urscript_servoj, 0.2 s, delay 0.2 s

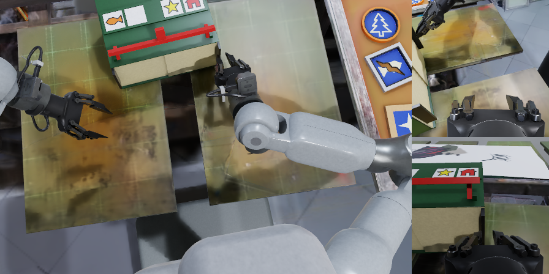R joints -9 40 -37 120 98 -20 69, 575 -125 104, 81 8 -58, 9 -100 -1, 22. L joints -53 -31 92 -89 -50 -2 76, 426 190 159, -20 -61 -76, -95 31 0, 60. Camera 112 5 1153, 24 -4 -97, -18 -98 0
servoj([-0.1617, 0.7032, -0.6522, 2.1005, 1.7106, -0.3558, 1.1959]) # right
rq_move(192) # right
servoj([-0.9240, -0.5451, 1.6007, -1.5592, -0.8679, -0.0337, 1.3202]) # left
rq_move(84) # left

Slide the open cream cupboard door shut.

servoj([-0.1615, 0.7040, -0.6510, 2.1333, 1.7125, -0.3500, 1.2291]) # right
rq_move(152) # right
rq_move(82) # left
